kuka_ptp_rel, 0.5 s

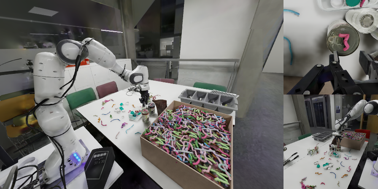R joints 1 17 -13 -115 5 132 68, 588 -127 184, 0 -2 -100, 99 14 0, 39. Camera 6 -647 641, 66 63 -41, 66 -74 -7

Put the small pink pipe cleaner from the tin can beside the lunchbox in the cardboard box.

PTP_REL {A1 0.04, A2 0.04, A3 0.00, A4 -0.02, A5 0.03, A6 0.08, A7 0.01}
GRIP(38.5)
